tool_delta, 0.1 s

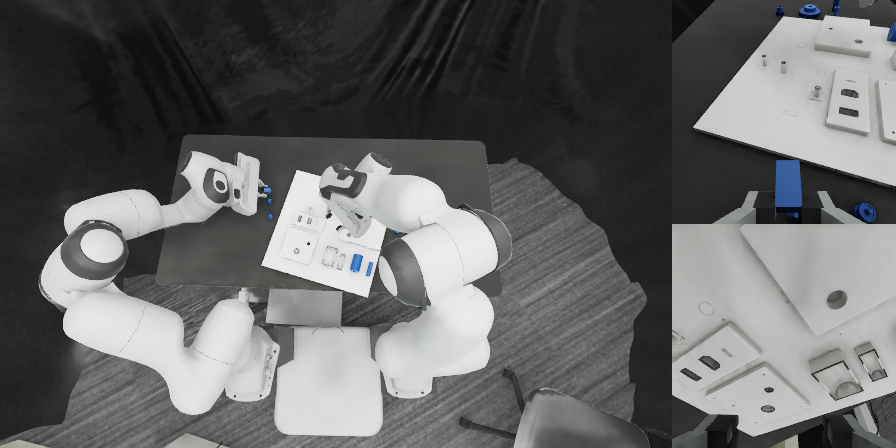R -21 1064 352, -47 80 -36, 61 0 -79, 45. L -268 1092 476, 63 77 1, 1 1 -100, 11. Camera 1177, -1 95 31, 100 1 0

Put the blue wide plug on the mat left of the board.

R516555510479497474502 L451482481500501500489
